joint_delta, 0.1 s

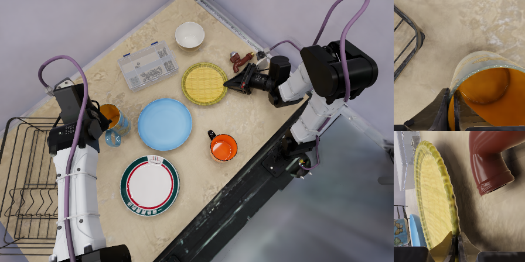R joints -31 108 18 58 -45 56, 328 -338 21, 88 29 -38, -30 -28 -91, 5. L joints -27 124 113 -46 -18 -20, 483 101 135, 60 3 -80, -2 -100 -6, 6. Camera 139 -1 767, 18 -16 -97, -69 -72 -1

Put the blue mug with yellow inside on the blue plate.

R502496499487509498495 L500490491511498501494
